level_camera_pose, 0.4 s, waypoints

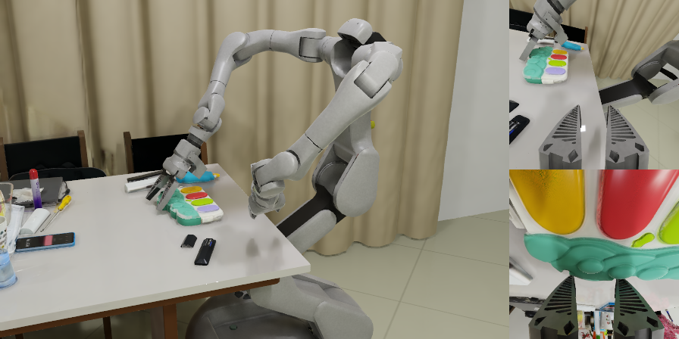R -345 802 1869, -55 78 -30, 48 1 -87, 94. L 32 742 1651, 0 64 77, 96 -22 19, 65. Camera 827, 0 34 94, 100 0 0
R414700717445578470548501413094 L508685663500564577596478519065

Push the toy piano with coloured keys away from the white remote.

R414700717457587477548500412096 L508685663500564577596478519066
